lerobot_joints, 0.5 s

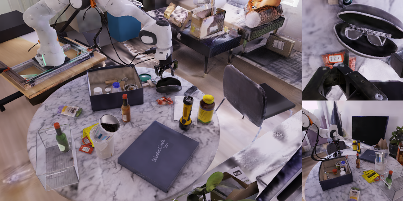R joints 29 53 -6 -72 10 133 44, 704 331 123, 8 8 -99, 42 90 11, 70. Camera 1427 -648 972, -50 57 -65, 75 66 0
{"j1.pos": 29.0, "j2.pos": 53.5, "j3.pos": -6.3, "j4.pos": -72.3, "j5.pos": 9.7, "j6.pos": 132.7, "j7.pos": 43.9, "grip.pos": 79}

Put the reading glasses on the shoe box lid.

{"j1.pos": 31.5, "j2.pos": 52.7, "j3.pos": -9.4, "j4.pos": -74.9, "j5.pos": 13.6, "j6.pos": 135.6, "j7.pos": 60.7, "grip.pos": 85}
